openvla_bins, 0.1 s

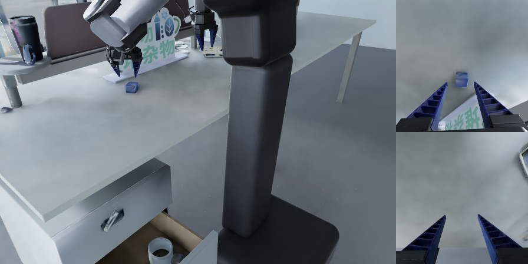R 41 -389 1396, 0 86 52, 61 -41 68, 71. L -266 -215 1150, -2 77 64, -100 -5 3, 60. Camera 754, 0 -86 -51

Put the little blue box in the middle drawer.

128 128 128 128 128 128 176 128 126 131 129 129 128 151
